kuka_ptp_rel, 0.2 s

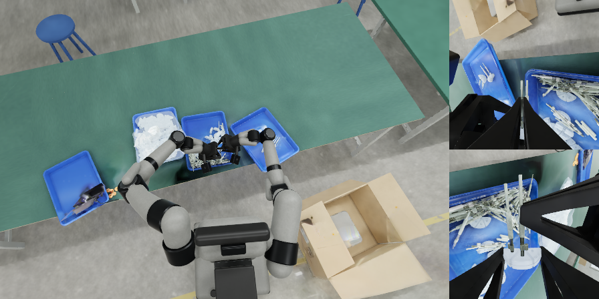R joints -12 6 -3 -82 -56 -86 -65, 452 20 123, -1 76 -65, -1 65 76, 39. L joints -48 39 -61 -86 -50 -54 -25, 403 25 134, -8 -61 -79, -1 79 -61, 2. Camera -49 16 1284, 39 -2 -92, -7 -100 -1

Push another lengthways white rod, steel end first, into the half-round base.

R: PTP_REL {A1 0.08, A2 -0.20, A3 0.33, A4 0.22, A5 -0.30, A6 -0.43, A7 0.10}
R: GRIP(0.0)
L: PTP_REL {A1 0.02, A2 0.12, A3 0.02, A4 -0.16, A5 0.06, A6 0.19, A7 -0.04}
L: GRIP(0.0)
